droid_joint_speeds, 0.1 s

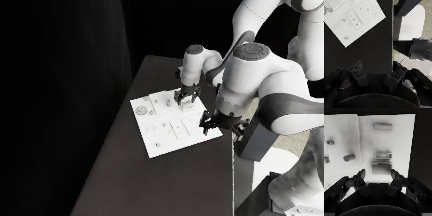R joints 12 17 5 -136 -5 155 32, 492 -96 60, 3 0 -100, -82 -57 -3, 71. L joints 0 -41 1 -154 0 113 45, 329 251 306, 0 -1 -100, -100 -1 0, 85. Camera 407 676 890, 18 -63 -75, -96 -27 0

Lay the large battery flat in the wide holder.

[0.02, 0.28, -0.05, 0.52, -0.04, -0.22, 0.00, 0.16, 0.00, 0.00, 0.00, 0.00, 0.00, 0.00, 0.00, 0.00]
